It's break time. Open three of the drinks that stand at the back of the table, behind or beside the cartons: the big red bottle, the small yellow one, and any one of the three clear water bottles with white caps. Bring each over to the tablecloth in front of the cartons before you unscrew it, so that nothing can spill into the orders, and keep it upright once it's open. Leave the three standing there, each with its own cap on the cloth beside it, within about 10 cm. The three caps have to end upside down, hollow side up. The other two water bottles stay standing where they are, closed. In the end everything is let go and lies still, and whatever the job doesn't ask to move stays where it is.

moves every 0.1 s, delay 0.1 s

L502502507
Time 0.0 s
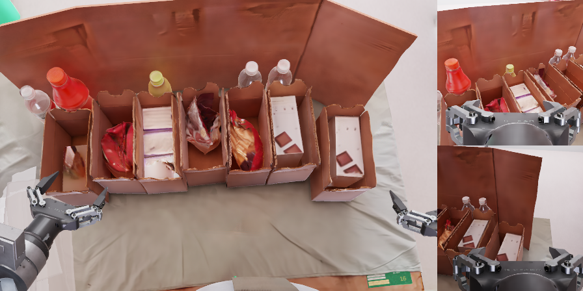C572 R599704298482556581598499522103e592659150 L434703301524557579595501470104e444673158

L504504514499500500500
L507506524498501501500e467507517
L509508530497501501500e449501520
L511509531496501501500
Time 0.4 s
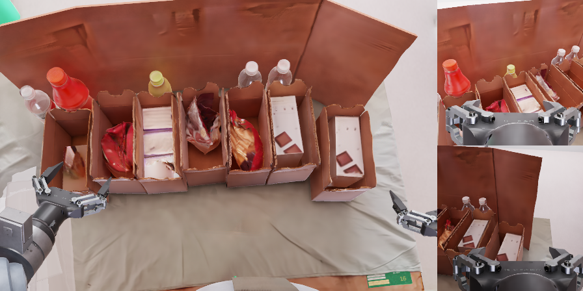C572 R599704298482556581598499522103e592659150 L436706309523559577596501470104e432673164

L511510530497501501500
L511515526495502502500
L510512529496501500500e437478544
L508510530497501501460
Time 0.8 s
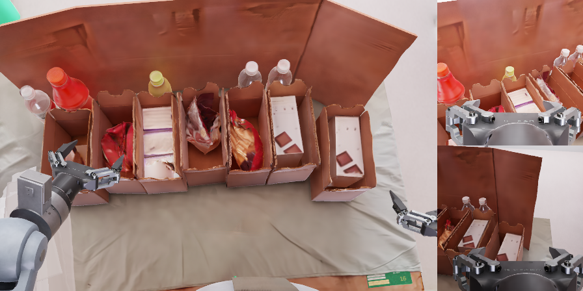C572 R599704298482556581598499522103e592659150 L441709322523563574595501470104e404665178

L508511530497501501460
L509510531497501501464e465489552
L508509532497501502483e468488554
L507510531497501502495
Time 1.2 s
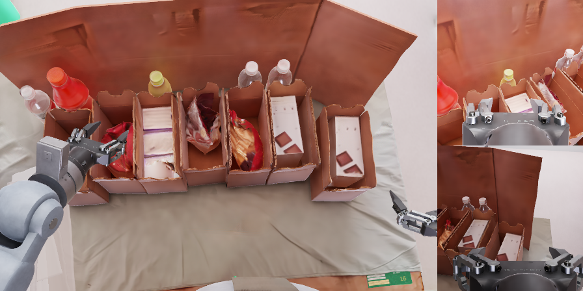C572 R599704298482556581598499522103e592659150 L445713334523567571595500469061e390661198

L507509532497501501500
L507509532497500501500e486492550
L505509533497500502500e488491550
L506512532497500502500
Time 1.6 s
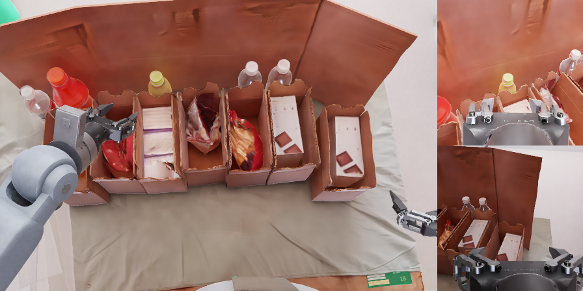C572 R599704298482556581598499522103e592659150 L449717345523570568595500468060e386660216

L506513532497500501500
L507516530497500501500e501499540
L504517529497500502500e503498538
L505520527497500501500
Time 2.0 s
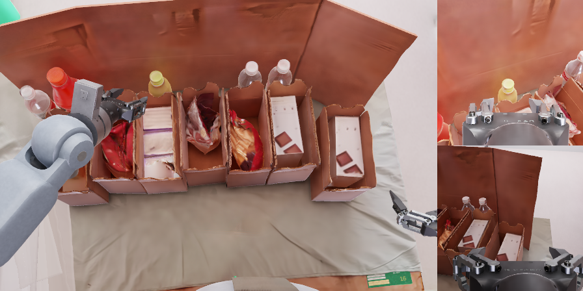C572 R599704298482556581598499522103e592659150 L453723357522573564595500467060e386660232

L505522526497500501500
L503524521e508503526
L501520517498500501500
L500517513
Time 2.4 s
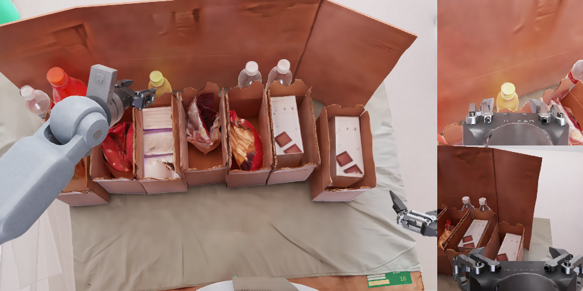C572 R599704298482556581598499522103e592659150 L456732366521576561594500467060e390662244

L501509508
L500509505e497489512
L501509506e495486514
L497509506
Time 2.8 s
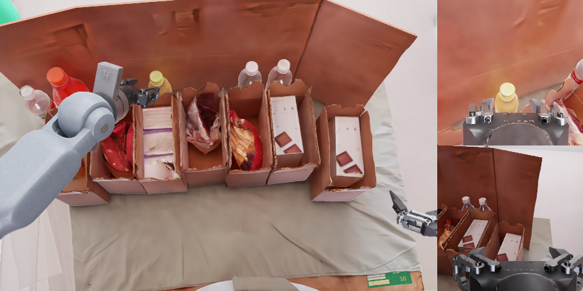C572 R599704298482556581598499522103e592659150 L457736369522576561594499467060e391662248

L498507505
L501506503
L501505503e497489510
L501505503e496486512
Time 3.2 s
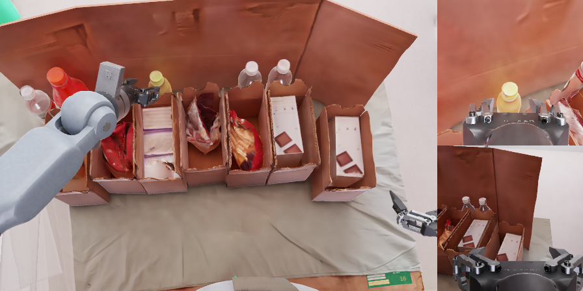C572 R599704298482556581598499522103e592659150 L457739370522576561594499467060e391661251

L497504505
L498504504
L500503502
Le499495504
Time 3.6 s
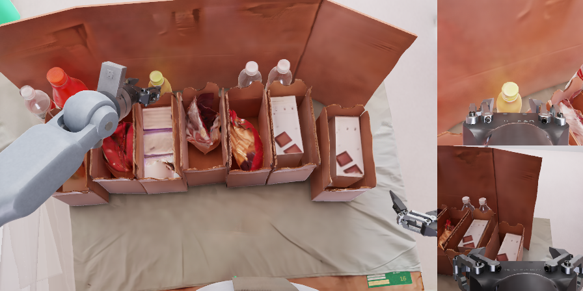C572 R599704298482556581598499522103e592659150 L457741371521577561594500467060e391658254

Le498495503
L498499500
L498499500
hold
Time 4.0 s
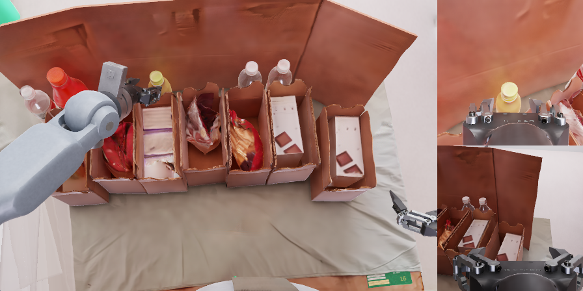C572 R599704298482556581598499522103e592659150 L457741372521576561594500467060e391657255

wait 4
L501504504
L502508508
L504515513
L504519516e511503519
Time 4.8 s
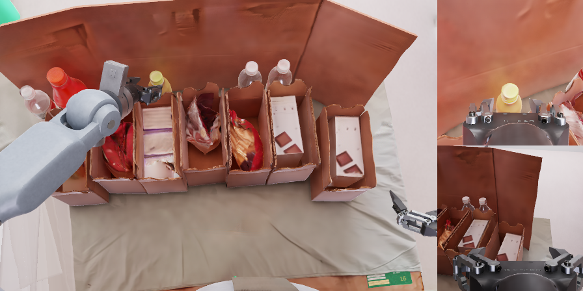C572 R599704298482556581598499522103e592659150 L458743374521576561594500467060e392658256

L503519516e511501519
L501516516
L500511510
L500507506
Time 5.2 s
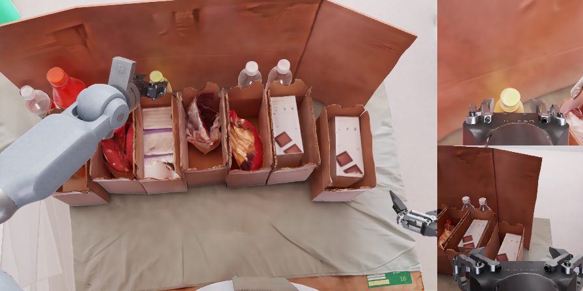C572 R599704298482556581598499522103e592659150 L460750380522576561594500467060e397660262

L499503503500500500460
L501501501500500500460e500496505
L500501500500500500460e499495504
L500501500500500501466
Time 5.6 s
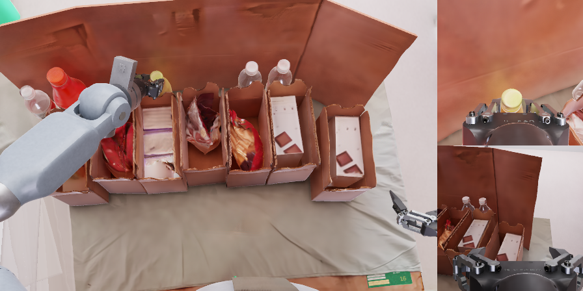C572 R599704298482556581598499522103e592659150 L460750380521576561594500467034e397660264

L500501500500500500466
L500501500500500500466
L500496500
L500490500
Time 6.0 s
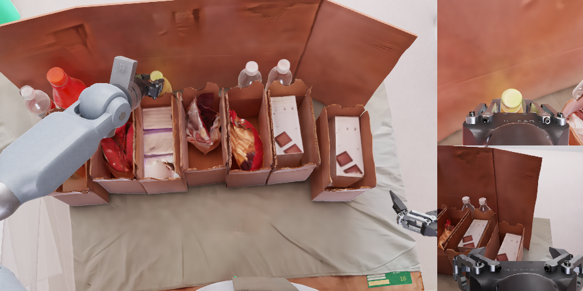C572 R599704298482556581598499522103e592659150 L460750380521576561594500467034e397659264

L500479501
L501467504
L503471507
L504484507e497492504
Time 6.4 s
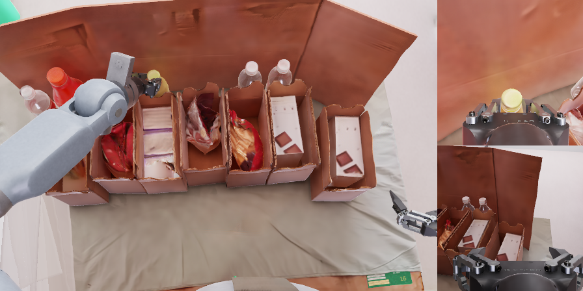C572 R599704298482556581598499522103e592659150 L459743380521577560595500467034e395656263

L503495503e499494504
L500495504
L500494505
L501494504
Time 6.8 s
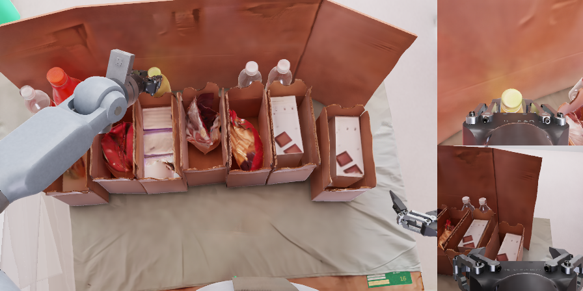C572 R599704298482556581598499522103e592659150 L460743379521577560594500467034e395655264

L501495504
L501496503
L500498501
hold
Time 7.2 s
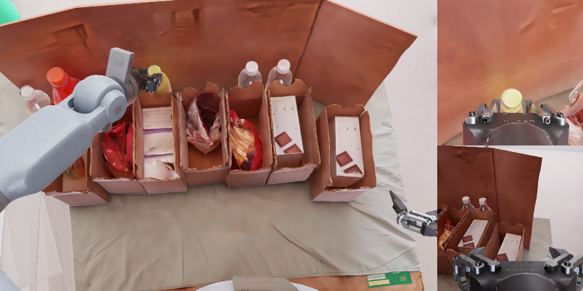C572 R599704298482556581598499522103e593659150 L460742380521577561594500467034e394654264

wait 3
R499501501499498499500 L500487500
R499502501498495498500 L500474500
R499503502497493497500e528489507 L501463502
R501504502497494497500e531486508 L502461501
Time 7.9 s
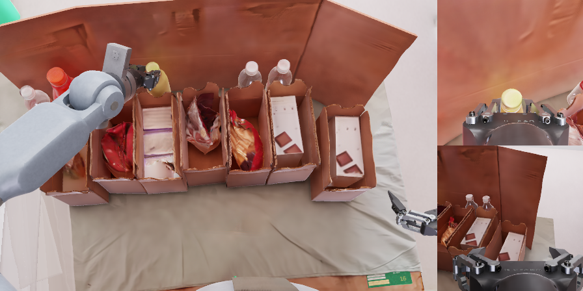C572 R598704299478558578596498528103e598658151 L459734380521577561595500468034e392651264

R501505501497494497500 L502462499e491478502
R501503500498496498500 L502475500e493479504
R501502500498495498500 L501474500
R500503501497494497500e526485509 L500472497
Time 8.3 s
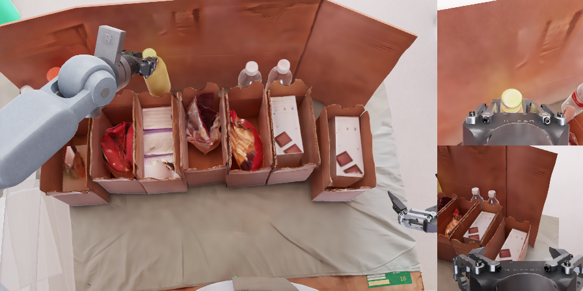C572 R598705299474561575593496536103e607654154 L460721380521577561595500467034e389644264

R501504502497494497500e530481511 L500463500
R500504500498496498500 L501472502e495481503
R501504500498496498500 L501474500e495479503
R500503501497494497500 L499472498
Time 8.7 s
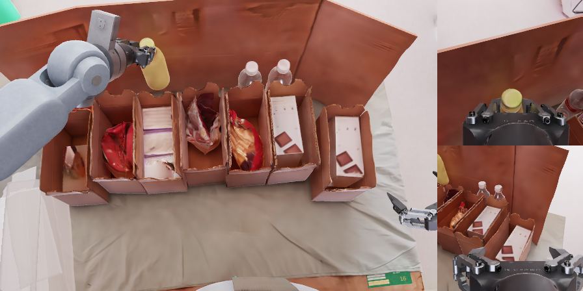C572 R597706300471564571591495542103e615649157 L460710380522576561595499467034e388639264

R501503502497493496500e526482515 L499464500
R501502502498496498500e521482511 L501474501
R501504500497495498500 L510480493500504500490e496480501
R500504501497493497500 L518483484499508501490e495473500
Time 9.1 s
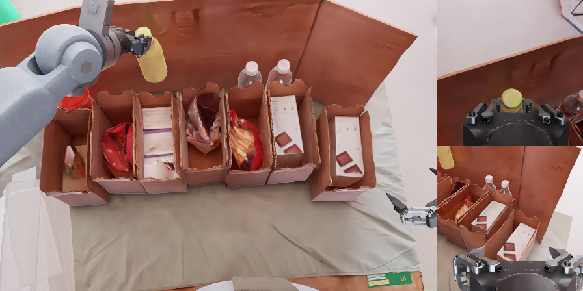C572 R597707301468568566587493549103e623644162 L461699379522576561594500466034e386634264

R501503502497493497500 L520481484500508501490
R501504501497494497500e520483516 L522490482501509500490
R501504502497493496500e521480518 L526500477500511500490
R500504501497493496500 L528505475499512501490e499488500
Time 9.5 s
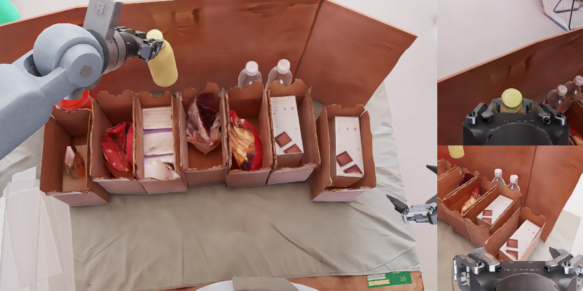C572 R596709301464573559580492559103e632639168 L471694371531576557588500453034e384626264

R500503502497493497500 L528503476500512501490e499487502
R500504501497493497500 L527501478500512500490
R501504502497493497500e517482520 L527502477500512500490
R501504502497493497500e517481522 L527503476500511501490
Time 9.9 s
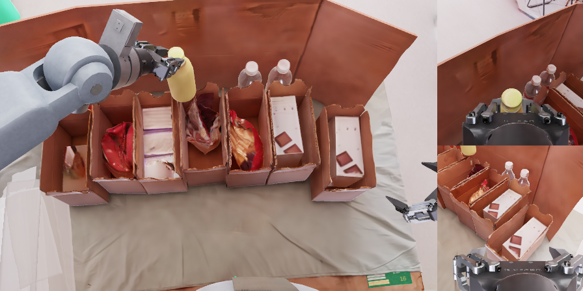C572 R596710302462576552574492566103e637635175 L481694362539576552580500440034e384623264

R501504502497493496500 L528503476499512501490e502488506
R500504501497493497500 L529503476499512500490e503486508
R500503502497493497500 L527501478500511500490
R501504502497493496500 L527502477500512501490
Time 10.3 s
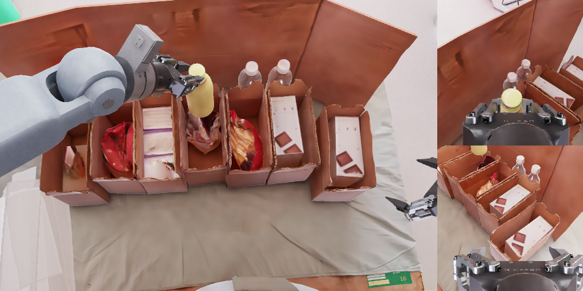C572 R595711302460580545567492574103e643629183 L492694353547576544569500428034e385619266

R501503502497493496500e511486522 L529503475500512501490
R501504502496493497500e510485523 L528503476500512500490e506487511
R500504502496493497500 L528503476499512500490e508484513
R501504502497493497500 L526502478500511501490
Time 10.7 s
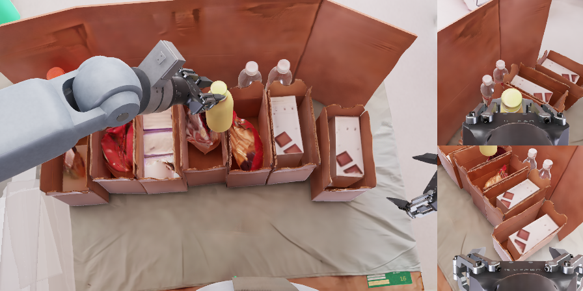C572 R595713303459584536557493582103e648624192 L505695341555577534554499416034e388617270

R501503502497493497500 L526502478500511501490
R501503502497493497500 L528503475499512500490
R500503503498493497500 L528503476500512500490e512485517
R500504503497493497460 L527503477500512500490e514482518
